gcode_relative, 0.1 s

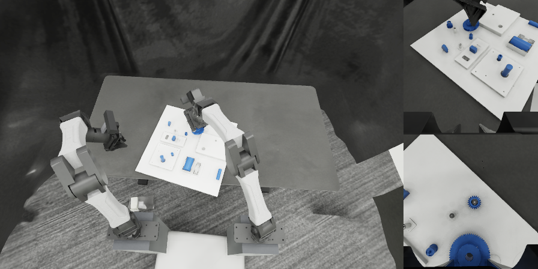R 455 3 40, 34 20 -92, 48 -88 -1, 47. L 332 322 106, 29 -70 -65, -92 -39 1, 26. Camera -92 -14 961, 49 0 -87, 2 -100 1

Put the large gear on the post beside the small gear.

T1 G91 G1 X0.5 Y0.3 Z7.8 A0.0 B0.0 C0.0 S47.1
T2 G91 G1 X0.0 Y0.0 Z0.0 A0.0 B0.0 C0.0 S25.2
